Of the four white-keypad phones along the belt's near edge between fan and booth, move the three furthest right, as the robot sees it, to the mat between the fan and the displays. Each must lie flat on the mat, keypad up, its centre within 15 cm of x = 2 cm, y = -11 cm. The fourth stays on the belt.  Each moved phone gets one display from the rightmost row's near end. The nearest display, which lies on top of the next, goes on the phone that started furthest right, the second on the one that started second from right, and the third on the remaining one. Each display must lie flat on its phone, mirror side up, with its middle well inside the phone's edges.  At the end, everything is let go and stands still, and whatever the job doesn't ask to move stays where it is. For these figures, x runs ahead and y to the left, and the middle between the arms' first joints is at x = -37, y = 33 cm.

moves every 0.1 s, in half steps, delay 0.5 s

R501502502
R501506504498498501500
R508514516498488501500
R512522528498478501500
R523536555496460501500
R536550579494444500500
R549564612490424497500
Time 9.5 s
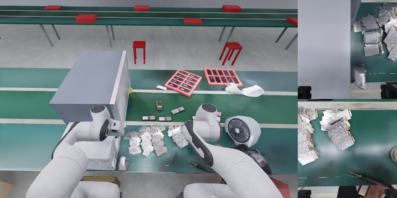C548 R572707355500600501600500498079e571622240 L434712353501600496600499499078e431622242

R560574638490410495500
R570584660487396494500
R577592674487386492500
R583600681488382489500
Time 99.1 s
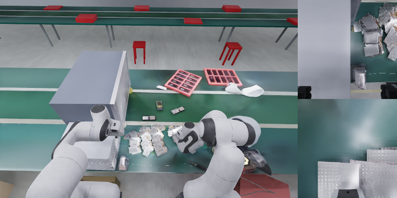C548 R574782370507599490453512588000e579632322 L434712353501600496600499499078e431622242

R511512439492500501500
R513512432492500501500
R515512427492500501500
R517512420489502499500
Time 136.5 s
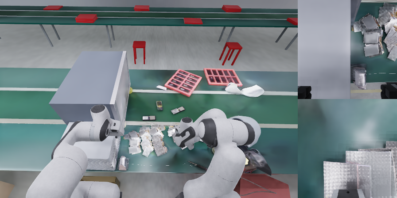C548 R571780375507599485454517587000e579632322 L434712353501600496600499499078e431622242

R502510482
R504514475
R509518470
R510520463
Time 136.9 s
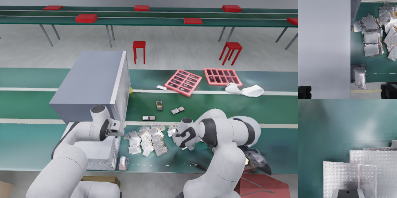C548 R571780374507598484454517587000e579632322 L434712353501600496600499499078e431622242

R513524458
R515526451
R518530443
R521530438
R522532433493502498500
R520528434
R500500500500500500500
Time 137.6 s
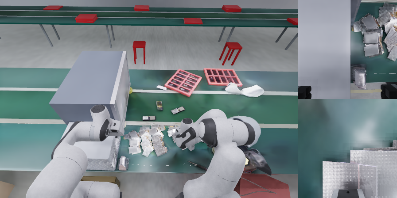C548 R571780374507599486453516587000e579632322 L434712353501600496600499499078e431622242

R500500500
R495496510
R494496508
R494496506
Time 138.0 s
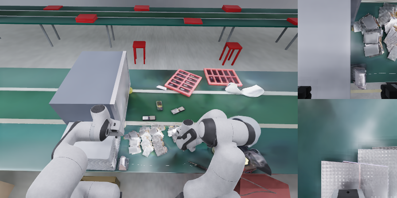C548 R573781372508599486452516587000e579632322 L434712353501600496600499499078e431622242

R493496504
R495498504
R497498503
hold
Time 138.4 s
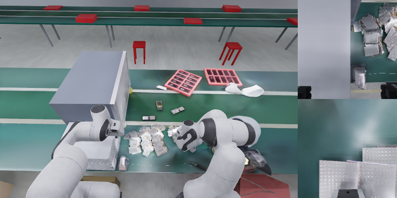C548 R574782371508599486453516587000e579632322 L434712353501600496600499499078e431622242

hold
hold
hold
hold
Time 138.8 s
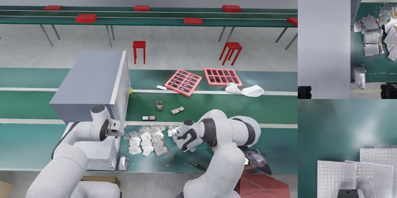C548 R573781372508599486452516587000e579632322 L434712353501600496600499499078e431622242

hold
R502502499498502501500
R501506497
R506512492
R507516485
R512522479
R514524474
R517528469
R519528462
R521528457
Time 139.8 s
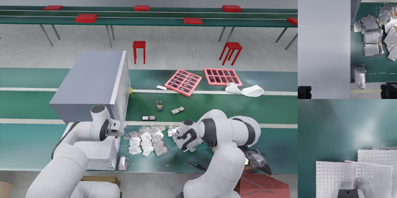C548 R573781372507599486452516587000e579632322 L434712353501600496600499499078e431622242

R524526452495502498500
R526522447493502498500
R527516442492502496500
R528510440492502496500
R527506442493502498500
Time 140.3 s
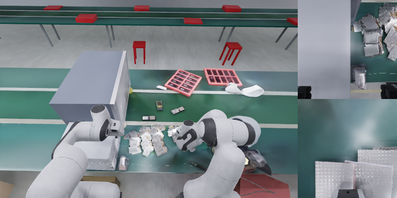C548 R573782372507599488452514587000e579633322 L434712353501600496600499499078e431622242

R520502453
R518500460
R517500463
R519500457
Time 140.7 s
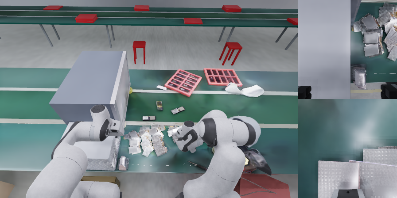C548 R574782371507599488452514587000e580633322 L434712353501600496600499499078e431622242

R522500452
R524500447
R522498448
R525498443494502496500
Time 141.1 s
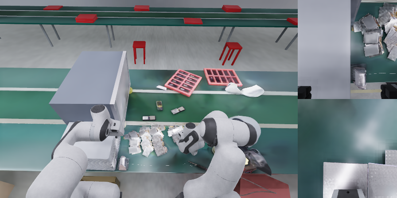C548 R576784366507599485453516587000e580633322 L434712353501600496600499499078e431622242

R525496438494502496500
R524494441494502496500
R522494446495502498500
R517496450
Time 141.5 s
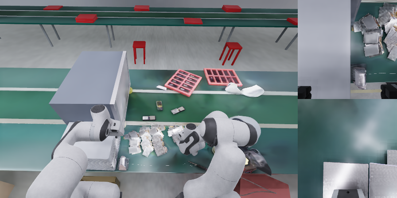C548 R576784366506599487452514587000e581633322 L434712353501600496600499499078e431622242

R514494455
R513494458
R500500500500500500500
hold
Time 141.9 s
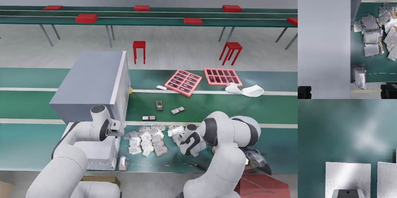C548 R578784364506599487452515587000e581632321 L434712353501600496600499499078e431622242

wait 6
R500496500497500499500
R501490502494500496500
R498484507494500496500
R496478512
R492478520
R493480522
R495484516499504498500
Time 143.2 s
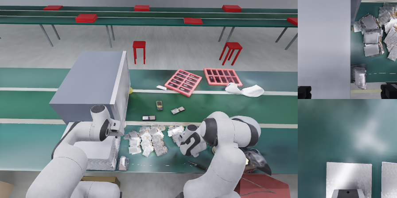C548 R578784363506599486453515587000e581632321 L434712353501600496600499499078e431622242

R496486512
R499490504
R500492500
R501494496
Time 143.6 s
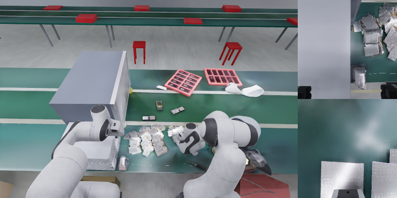C548 R576783366507599486452516586000e581632321 L434712353501600496600499499078e431622242

R501494496497504499500
R500500494
R501504491
R501508489
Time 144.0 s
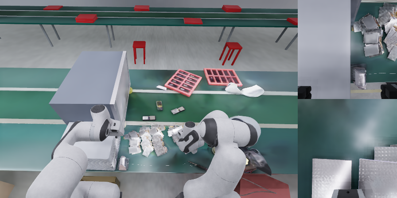C548 R576782369507599487452515586000e580632321 L434712353501600496600499499078e431622242

R500512487
R500516487
R500518487
R501516489
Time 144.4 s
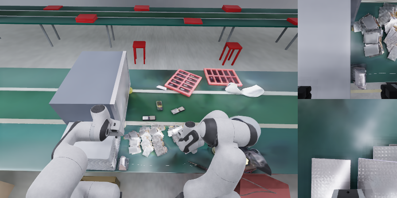C548 R576782369507599487452515586000e580632321 L434712353501600496600499499078e431622242

R502512493
R501508496
R501506497
R499506498
R499506498
